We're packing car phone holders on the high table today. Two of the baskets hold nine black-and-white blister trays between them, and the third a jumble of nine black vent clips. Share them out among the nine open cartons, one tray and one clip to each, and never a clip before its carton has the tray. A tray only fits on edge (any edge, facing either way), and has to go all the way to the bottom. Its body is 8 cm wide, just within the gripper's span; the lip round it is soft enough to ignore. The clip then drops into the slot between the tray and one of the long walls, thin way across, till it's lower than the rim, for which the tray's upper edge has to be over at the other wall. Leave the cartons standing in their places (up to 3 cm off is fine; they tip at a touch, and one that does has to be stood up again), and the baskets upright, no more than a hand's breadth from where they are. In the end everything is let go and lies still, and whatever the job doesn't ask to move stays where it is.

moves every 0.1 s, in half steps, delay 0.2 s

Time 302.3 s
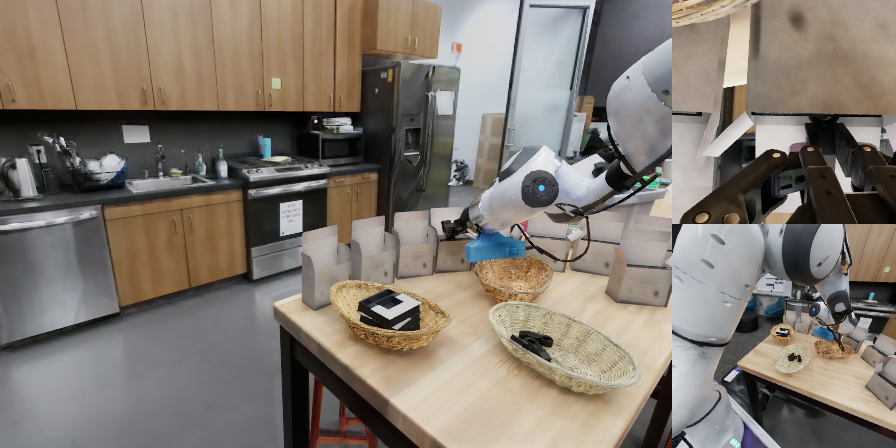C518 R578582483485554583402502481018e626488351

R506502490
R503500489
R503500489
R503500489
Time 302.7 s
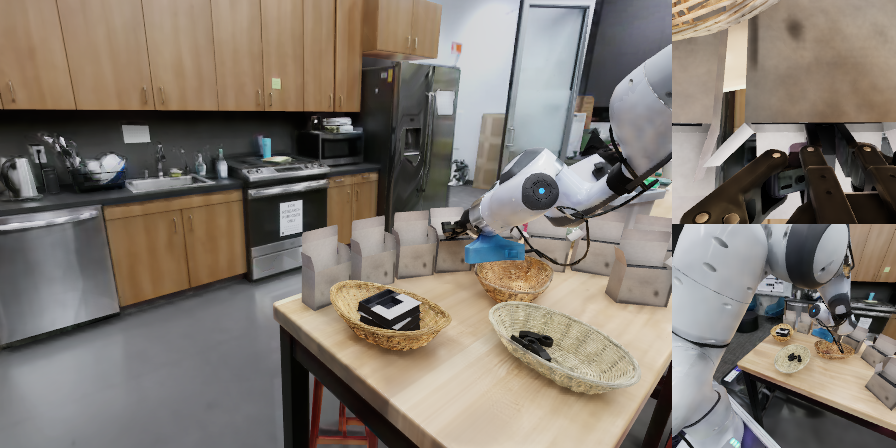C518 R579582483484554583402499482018e628489352

R505500493
R504498495
R503496496
R501496497
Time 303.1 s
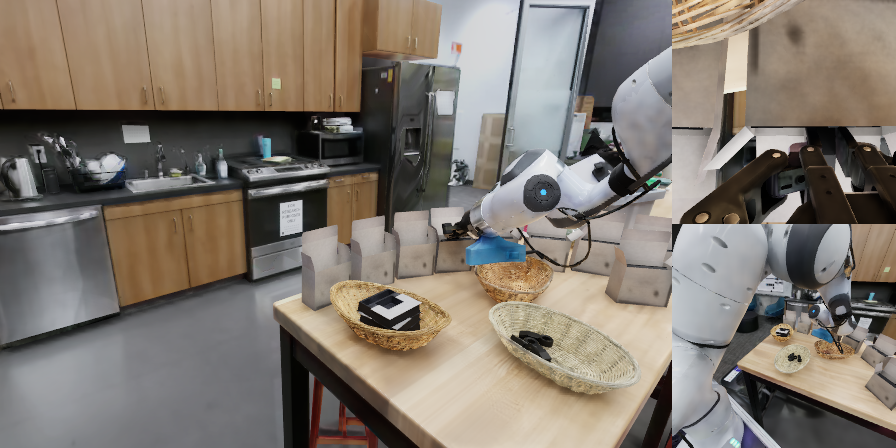C518 R579583482484554583402500481018e629489351

R501494497
R501494497
R501494497501500502518
R499496498501500502518
R500498500501502502519
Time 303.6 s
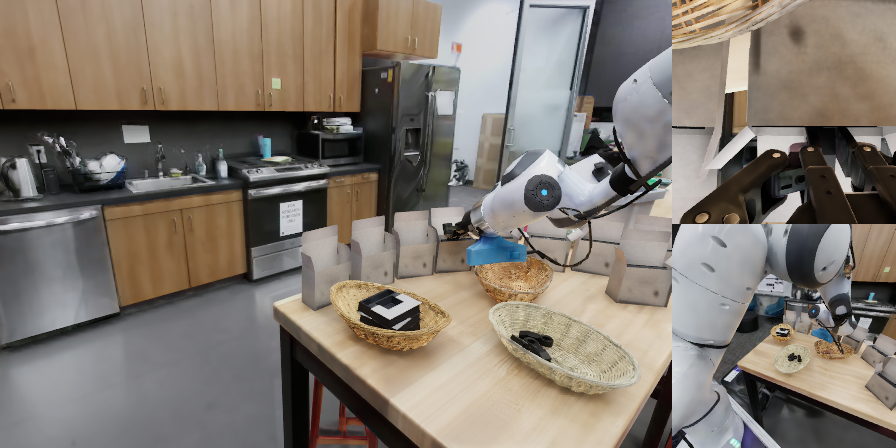C518 R579583482484553583402501481018e629488351

R500500500501502502511
hold
hold
hold
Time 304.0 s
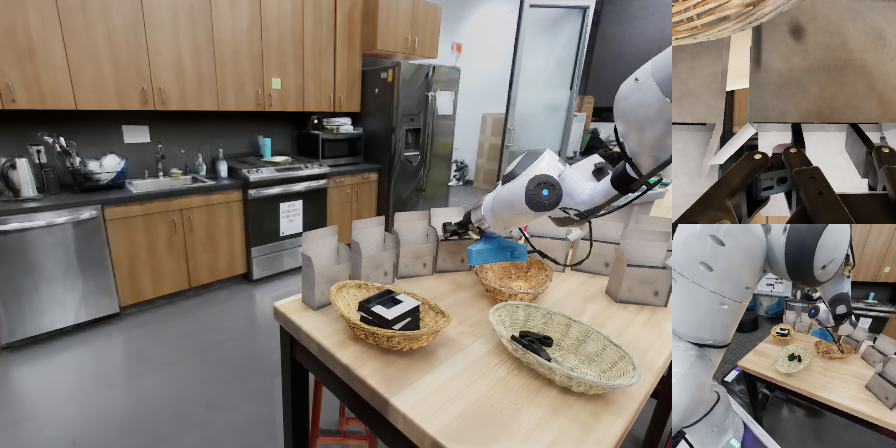C518 R579582482484553583402500481036e629488351

hold
hold
hold
hold
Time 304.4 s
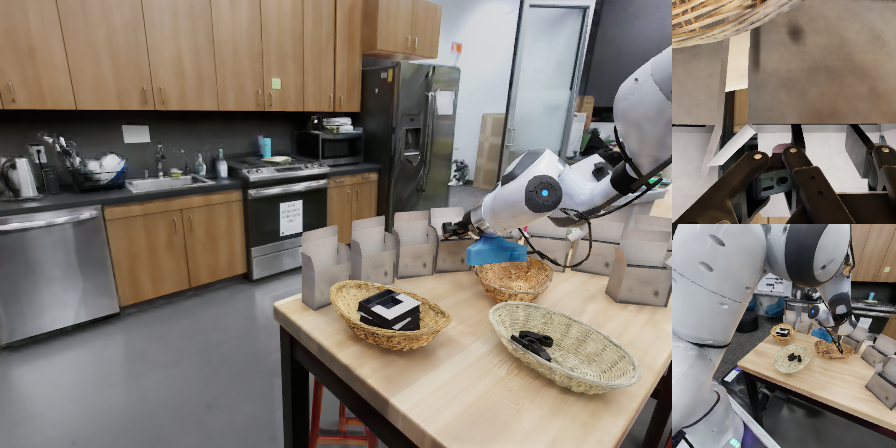C518 R579582482484553583402500482036e629487350

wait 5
R502490495
R502478487
R504454473497500499500
R505436459496502500500
R498430442488510504540
R495434432482518505540
R486452431479524502540
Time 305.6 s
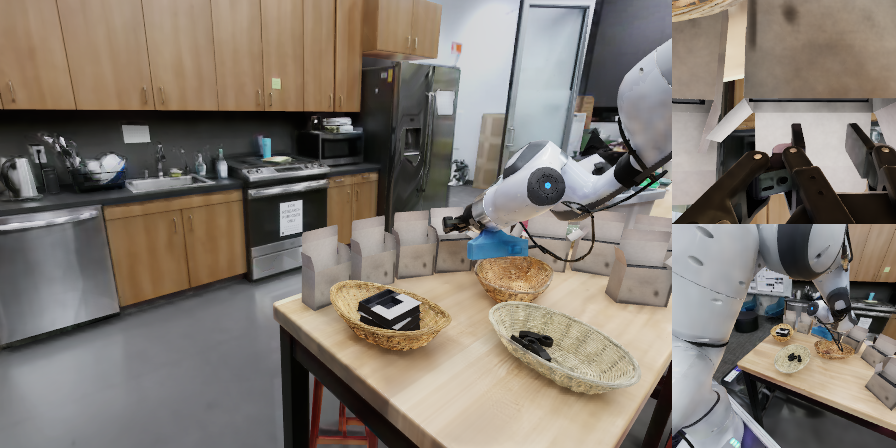C518 R578575478485553583401498483039e626484346

R483470443482518500539
R476482443478522501530
R476490443475530500521
R472494440472540499512
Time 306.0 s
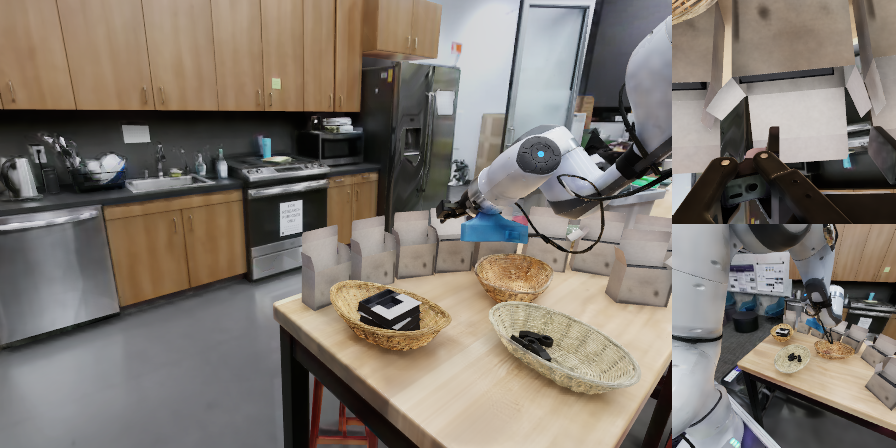C518 R575569470492560579400493495076e621477337

R464496433469540501500
R459496427468536504500
R461500430467528511500
R465504439464522517500
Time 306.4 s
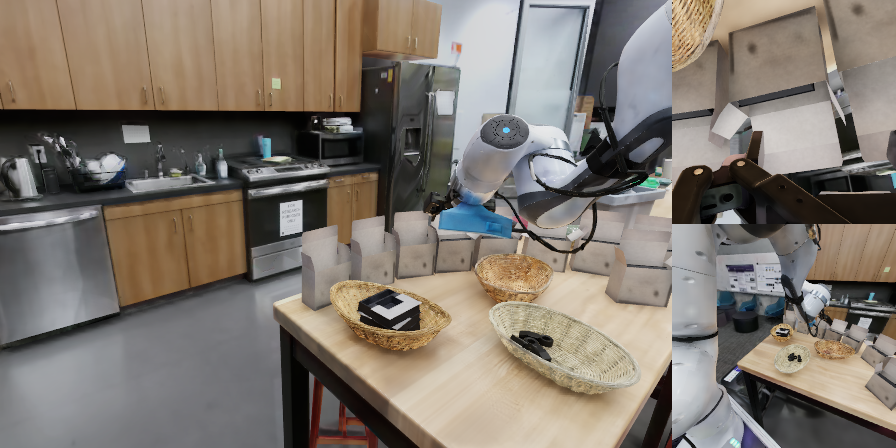C518 R569568462507571570402491519088e617473330

R469508446461516525500
R467510452461512530500
R464510454460510531500
R462510455461510532500
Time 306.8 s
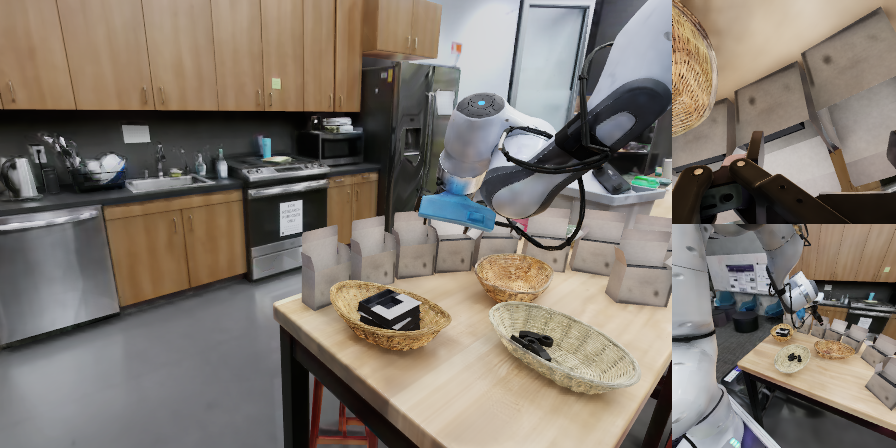C518 R564570452506583555407484534088e615471326

R459508456459510533500
R457506457459510533500
R454502461458510532500
R452500465459512533500
